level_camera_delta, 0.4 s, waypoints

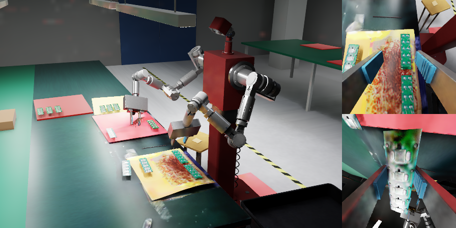R -213 744 1880, 2 77 -63, 90 27 36, 40. L 40 732 1590, -20 81 55, 94 0 34, 57. Camera 860, 0 34 94, 100 0 0

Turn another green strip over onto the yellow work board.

R578478439449509472488 L455458563555499520501
